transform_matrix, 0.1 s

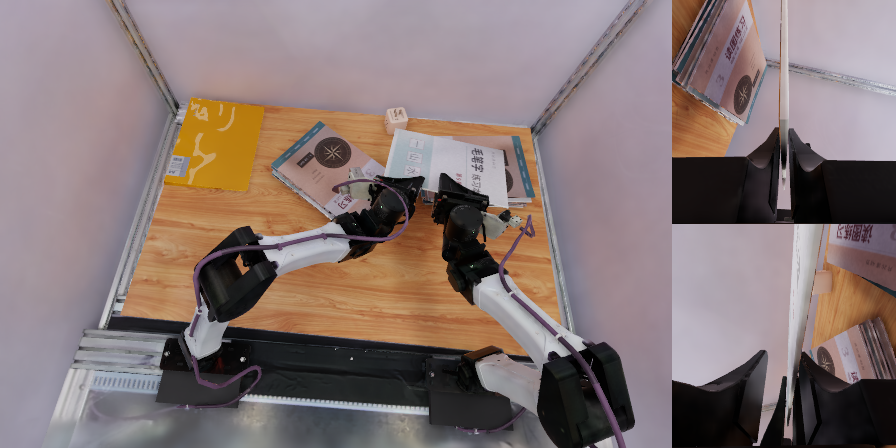R 394 -213 218, 95 -18 -23, -24 0 -97, 30. L 403 -152 205, 90 -35 -28, 28 -4 96, 4. Camera -42 17 921, 41 1 -91, 7 -100 2
right matrix: -0.177 -0.238 0.955 0.394 -0.983 0.002 -0.182 -0.213 0.042 -0.971 -0.235 0.218; gripper: 0.030
left matrix: 0.342 0.282 0.896 0.403 0.937 -0.035 -0.347 -0.152 -0.067 0.959 -0.277 0.205; gripper: 0.004

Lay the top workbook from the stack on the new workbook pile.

right matrix: -0.173 -0.251 0.952 0.357 -0.984 -0.007 -0.181 -0.206 0.052 -0.968 -0.246 0.224; gripper: 0.046
left matrix: 0.353 0.262 0.898 0.403 0.931 -0.008 -0.364 -0.150 -0.088 0.965 -0.247 0.213; gripper: 0.000
